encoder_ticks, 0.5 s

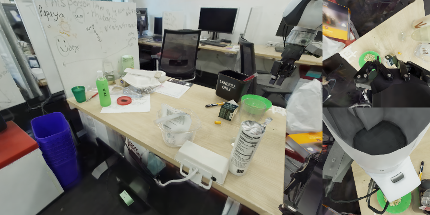R joints -19 19 -23 -118 23 126 -40, 445 -326 218, 3 23 -97, 29 93 23, 54. Camera 266 531 505, 64 -55 -53, -64 -77 2
1835,2259,1792,700,2306,3476,1595,54

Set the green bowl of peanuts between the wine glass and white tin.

1762,2413,1804,861,2363,3464,1514,55
